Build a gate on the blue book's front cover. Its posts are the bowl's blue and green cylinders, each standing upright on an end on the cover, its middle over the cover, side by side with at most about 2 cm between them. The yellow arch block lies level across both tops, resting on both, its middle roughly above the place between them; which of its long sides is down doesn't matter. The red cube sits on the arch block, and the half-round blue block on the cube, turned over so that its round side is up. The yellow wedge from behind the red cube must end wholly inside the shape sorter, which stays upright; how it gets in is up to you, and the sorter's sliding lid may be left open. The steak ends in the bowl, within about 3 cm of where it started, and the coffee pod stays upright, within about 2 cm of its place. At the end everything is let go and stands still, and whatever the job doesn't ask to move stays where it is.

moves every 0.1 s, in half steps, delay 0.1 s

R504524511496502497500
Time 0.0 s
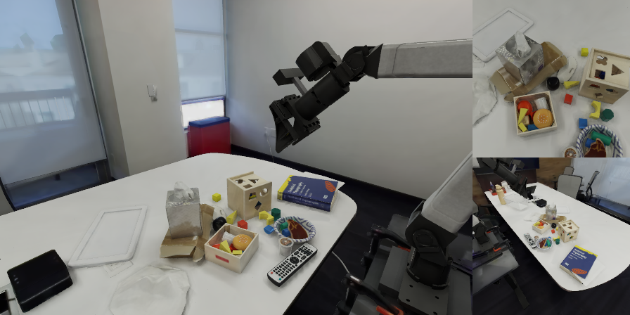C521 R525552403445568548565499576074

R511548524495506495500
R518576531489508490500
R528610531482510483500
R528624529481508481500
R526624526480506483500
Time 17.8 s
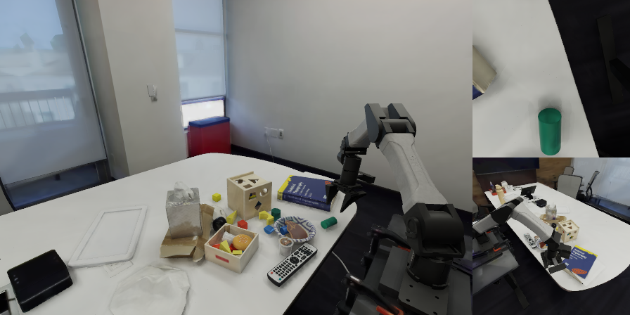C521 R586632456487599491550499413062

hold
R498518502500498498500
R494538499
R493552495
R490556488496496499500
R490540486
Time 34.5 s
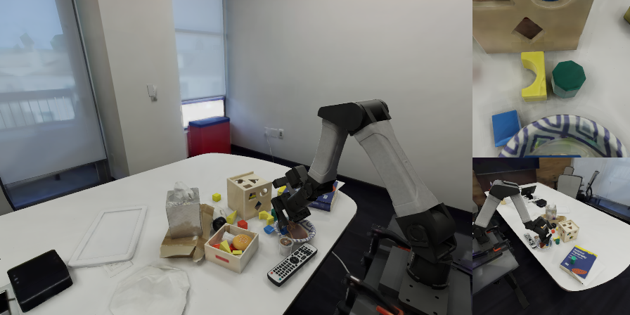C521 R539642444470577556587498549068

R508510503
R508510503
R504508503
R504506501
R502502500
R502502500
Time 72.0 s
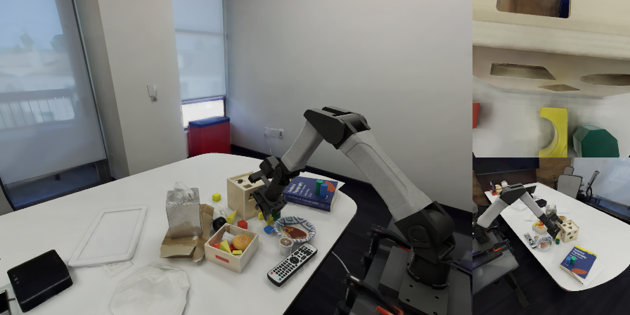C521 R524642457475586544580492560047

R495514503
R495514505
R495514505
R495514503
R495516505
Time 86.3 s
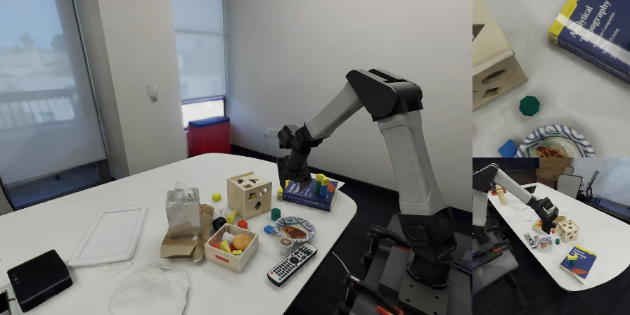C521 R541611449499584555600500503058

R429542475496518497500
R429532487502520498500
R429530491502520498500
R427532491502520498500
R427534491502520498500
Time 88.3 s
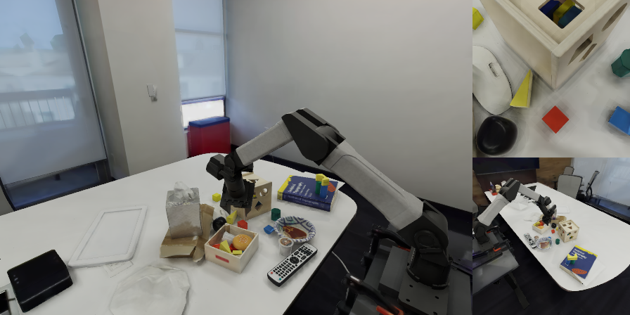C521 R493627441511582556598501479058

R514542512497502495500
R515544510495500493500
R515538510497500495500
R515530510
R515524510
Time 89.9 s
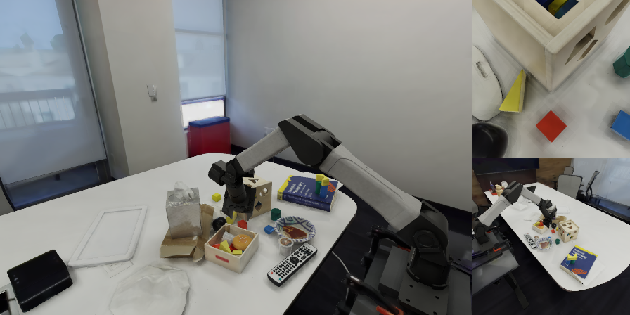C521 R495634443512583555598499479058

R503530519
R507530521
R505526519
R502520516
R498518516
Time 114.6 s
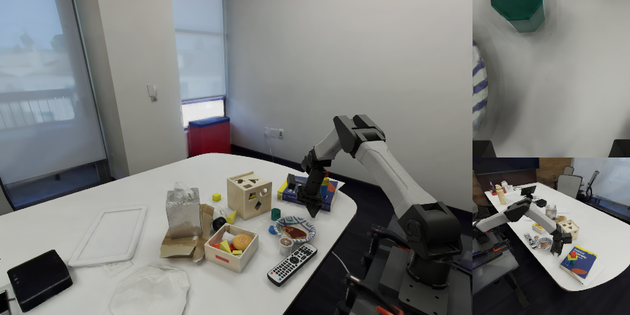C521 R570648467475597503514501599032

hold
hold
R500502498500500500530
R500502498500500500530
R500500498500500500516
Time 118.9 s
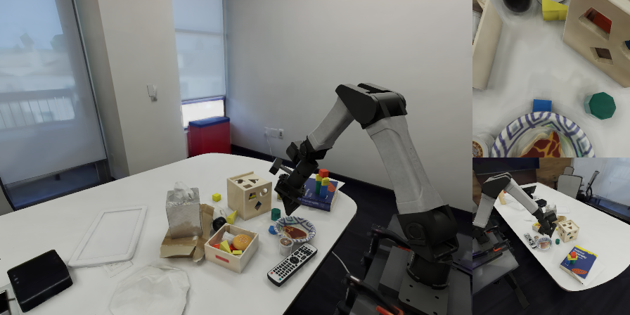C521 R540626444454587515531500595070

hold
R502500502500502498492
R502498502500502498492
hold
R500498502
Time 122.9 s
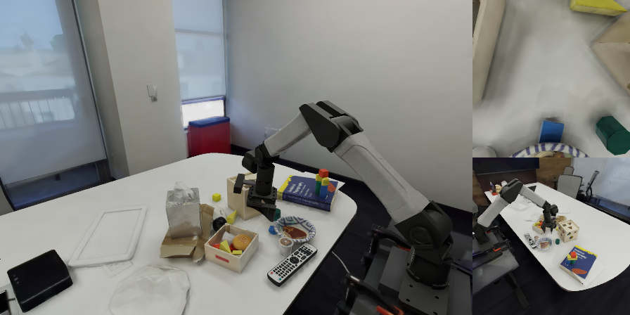C521 R525632443494599511517490598062

R496532516
R490522525
R486514528507500505500
R486512526507500505500
R488514523
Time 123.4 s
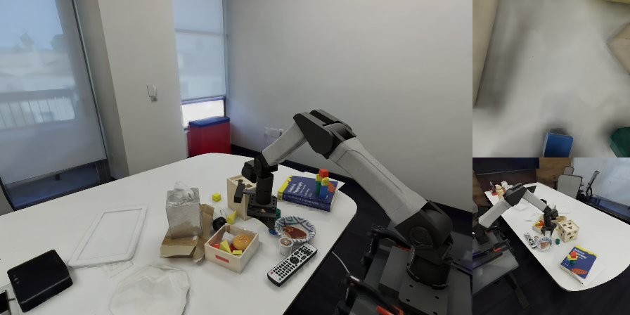C521 R525640443495599509517492598062

R491518519
R491516517
R493508517
R493504517
R491504517
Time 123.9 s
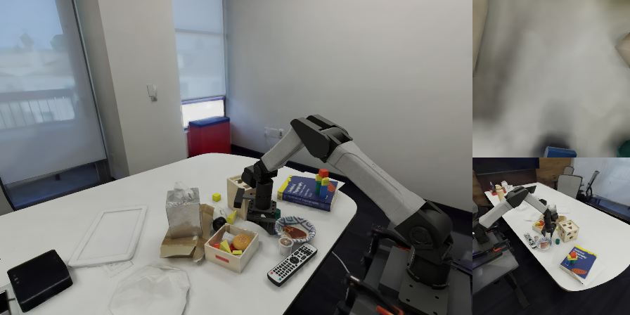C521 R525645443495599509517492598062

R492504515
R494508513
R494508513
R494508513
R496502514
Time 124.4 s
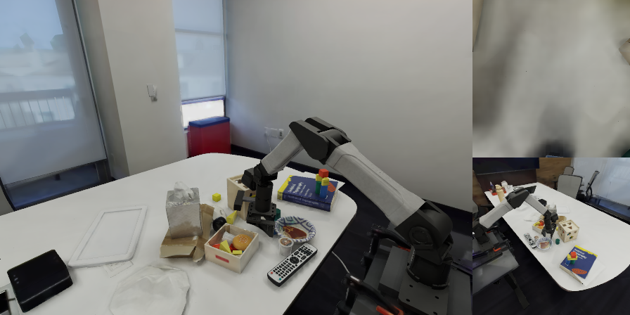C521 R525648443495599510517491598062

R496496514
R494494513
R494494513
R494494513
R496492514
R494494513
R494494511
R497496508
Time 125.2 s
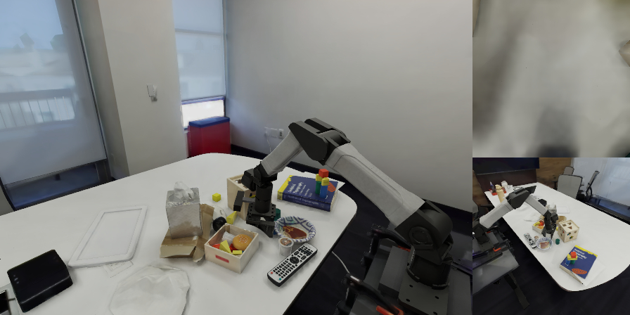C521 R524649444494599510517491598062

hold
hold
hold
R502500500500498500460
R502500500500498500460
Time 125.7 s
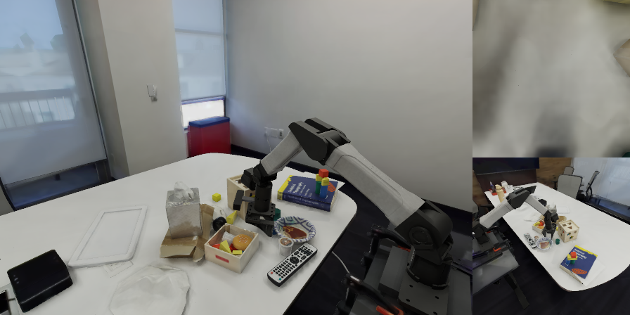C521 R524648444494599511517490598054

R502498500498498500469
R502500498498500500489
R500498498498500500490
R500498498498500500490
R463470504504500503490
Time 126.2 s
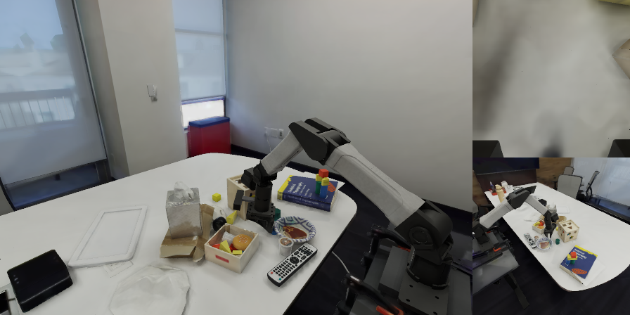C521 R524648445494599511516490598027

R426442511509500507490
R424400511511502510490
R432372498509500509490
R487358494505496507490
R524338512510492512490
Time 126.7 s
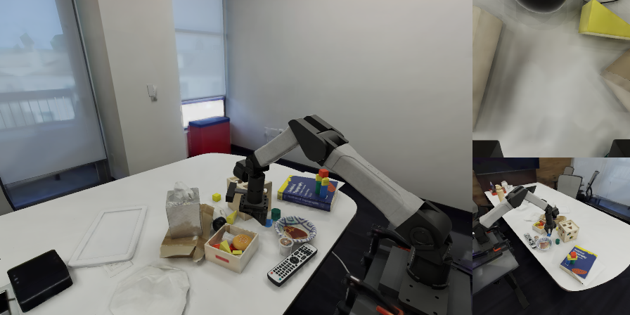C521 R518638444495599510515491599027

R546356519512488514490
R571392513505484509490
R581436502497482504490
R554468488496484501490
R551478484494480501490
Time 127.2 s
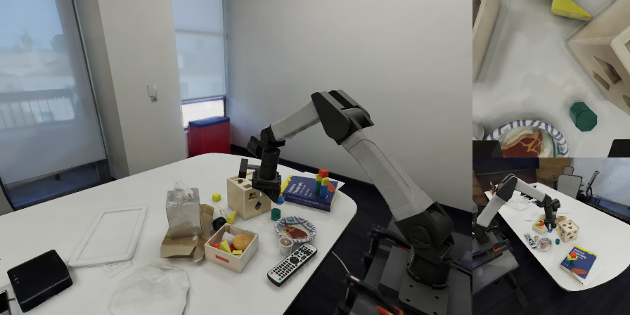C521 R530618449491599514510487599027

R557476486495478503490
R566472490495476503490
R549468497499482506490
R548480501499482506490
R553492496497480506490
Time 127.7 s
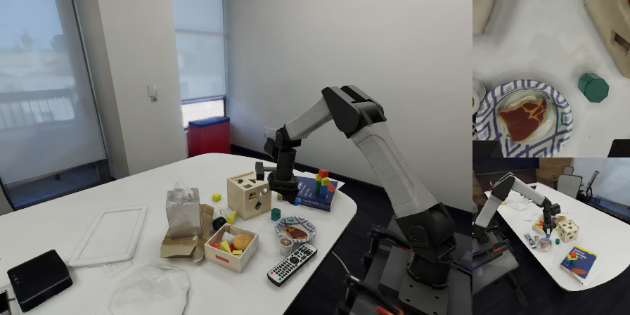C521 R544619447493600507501493600027

R562502491495478503490
R547496495499482504490
R547502499501482506490
R546508501501480506490
R553518496499480506490
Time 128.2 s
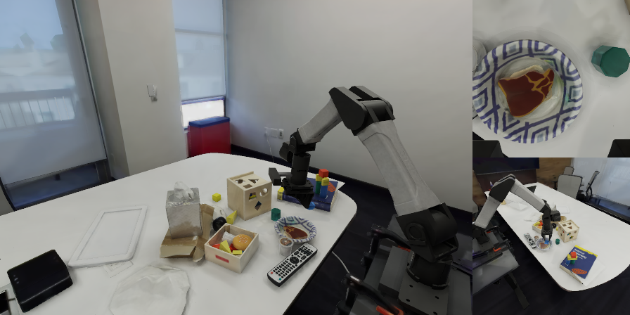C521 R557625447494600502492498600027

R543512496499484506490
R545520495497482506490
R545530495497480506490
R548538491495480505490
R545554487493484503490
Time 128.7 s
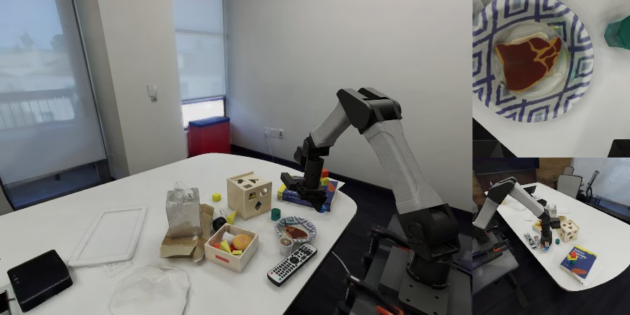C521 R569629449492600501483498598027

R535564483493484503490
R515554478491488503490
R504548474491490503490
R497542481495494505490
R495542483495496505490
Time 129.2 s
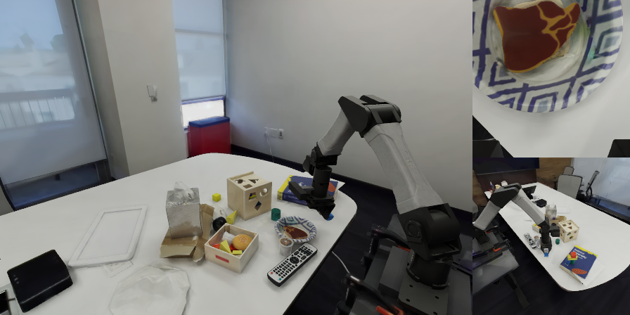C521 R575638449493600500476499597027

R497540477493498503490
R497534477493498503490
R497528479495498503490
R497526481
R497528479495500503490
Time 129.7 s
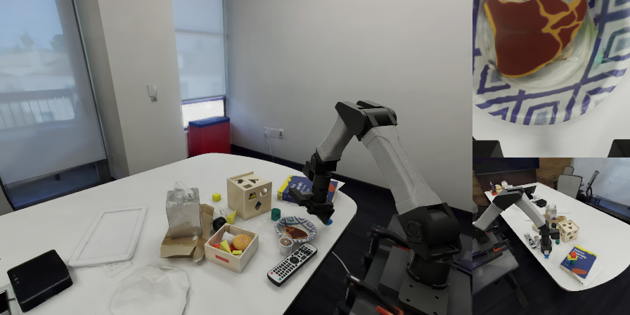C521 R575644449492600499475499597027

R497530477493500503490
R497526477493500503490
R497520479495500503490
R496512483
R495508483
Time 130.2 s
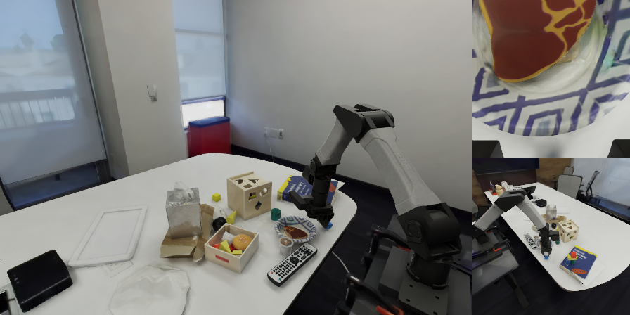C521 R575647449492600499475499597027

R495508479495500503490
R497508481495500503490
R496506485
R495502493
R497500495
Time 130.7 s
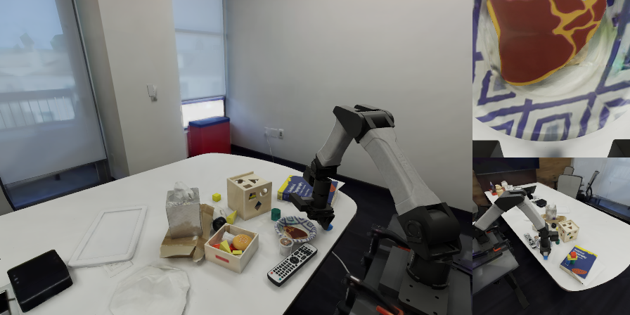C521 R575648447492600498475500597027

R497500495
R497500495
R497500495
R497500495
R497500495
R496500497
R497500495
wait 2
R498500498498500502540
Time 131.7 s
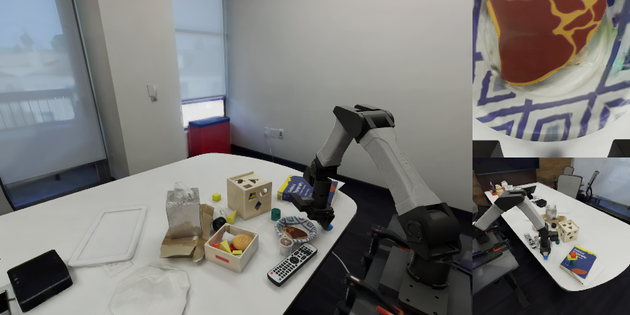C521 R575648447492600498475500597027

R498500498498500502540
R501498504500500500531
R504496511503500496509
R506494511
R507494509
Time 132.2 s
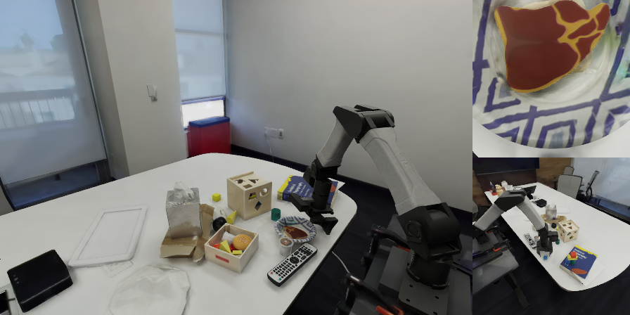C521 R574649446489599496475501597068

R505448523509500497500
R502402537514500498500
R504360543518502499500
R506334554522506499500
R506358543517518496500
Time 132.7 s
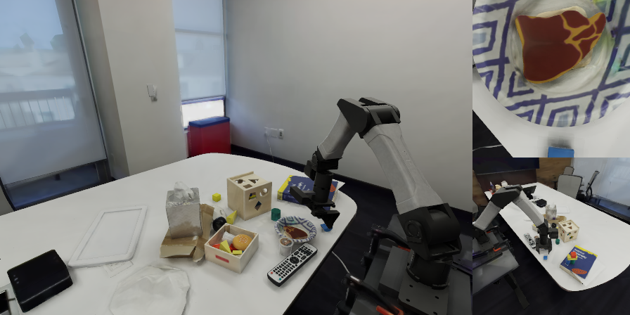C521 R574638445489599494475503597067

R507392533509530493500
R509428520501542492500
R510446514500550490500
R507450521503554490500
R505454521503556490500
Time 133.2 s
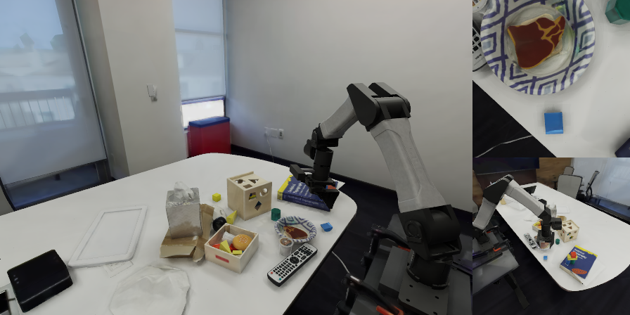C521 R575621447492600495493504600067

R505464517502556490500
R506472515502556490500
R508484511500558490500
R511488510498558490500
R509494509498558490500
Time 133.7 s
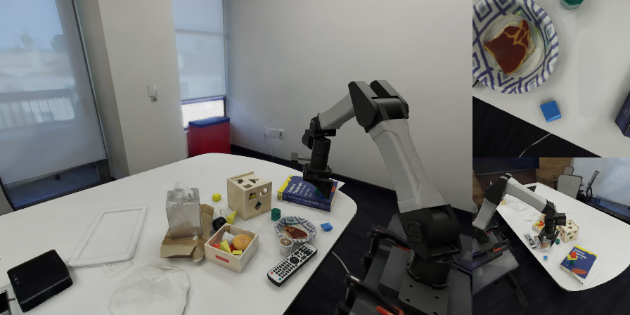C521 R575614450495600496525505597067

R508498511498558490500
R508504511498560490500
R508508511498560490500
R508512511498558490500
R508514511500558490500
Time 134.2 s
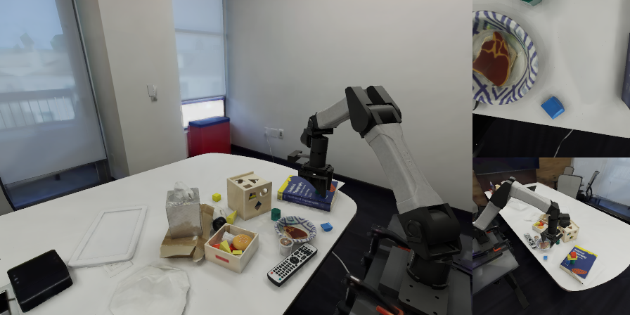C521 R575613451498600494556506583067

R508516511500558490500
R508516511498558490500
R506520511498558490500
R506524511498558490500
R507530509498558490500
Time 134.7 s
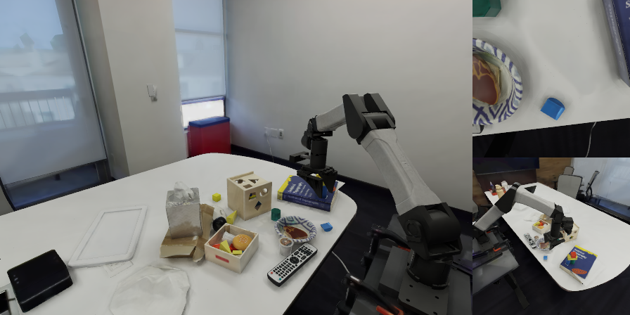C521 R575616452500600491580505560067

R507532509498558488500
R507542505498550490500
R508544501498542490500
R506544501497534491500
R508538503499526492500
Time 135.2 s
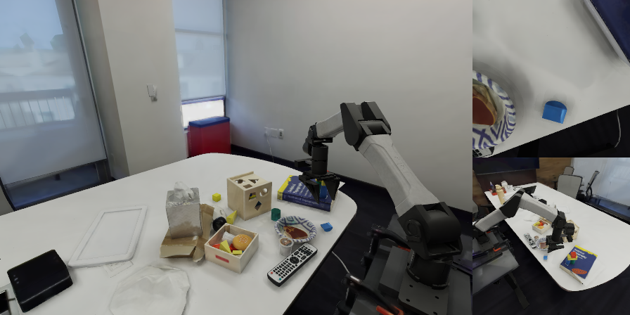C521 R575623451502599486594503534067

R507532507503518494500
R507526507503512494500
R508526503501508496500
R509530497499506496500
R509534495499504496500
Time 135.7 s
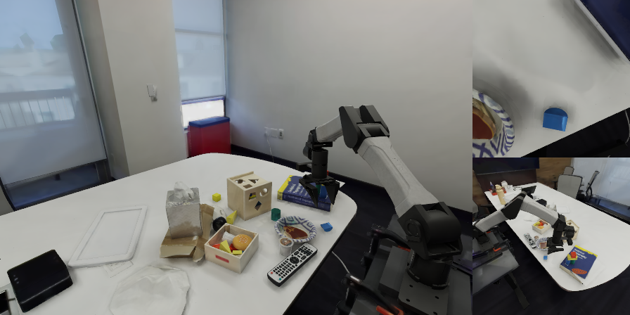C521 R575627452502599487596501527067

R511532494499504496500
R512528490497504495500
R512522490497504495500
R510520489497504495500
R509518491497504495500
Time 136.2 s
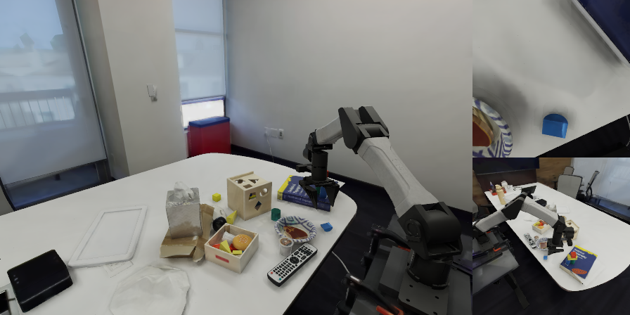C521 R575629453502599488596501527067

R509516491497504495500
R509516493497504495500
R509514493497504495500
R507512495
R505506497
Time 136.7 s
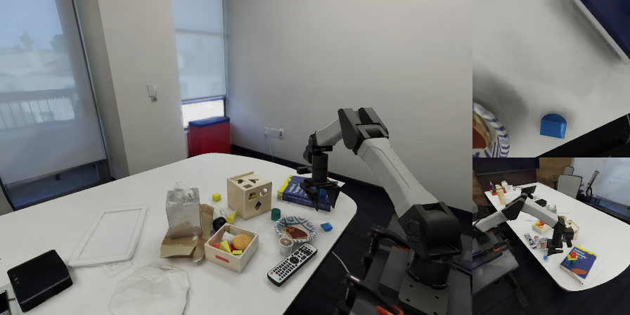C521 R576631452503599487597500525067

hold
hold
hold
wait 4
R498510500500508502500
R498522498499516504500
